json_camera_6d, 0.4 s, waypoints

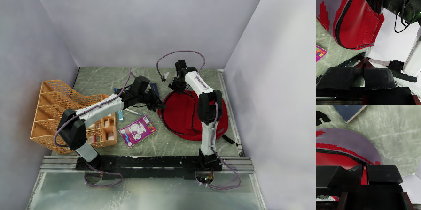R 135 -86 1072, -26 28 92, 38 -85 37, 9. L 33 4 866, 74 9 66, 58 -59 -57, 0. Camera 960, 3 -52 -85
{"right": {"position": [0.135, -0.086, 1.072], "rotation": [-0.887, -0.446, -0.116, 0.379, -0.849, 0.367], "gripper": 0.009}, "left": {"position": [0.033, 0.004, 0.866], "rotation": [-0.337, -0.804, 0.490, 0.576, -0.588, -0.568], "gripper": 0.000}}

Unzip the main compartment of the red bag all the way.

{"right": {"position": [0.141, -0.068, 1.061], "rotation": [-0.917, -0.367, 0.158, 0.398, -0.800, 0.450], "gripper": 0.000}, "left": {"position": [0.033, 0.004, 0.866], "rotation": [-0.337, -0.804, 0.490, 0.577, -0.588, -0.567], "gripper": 0.000}}
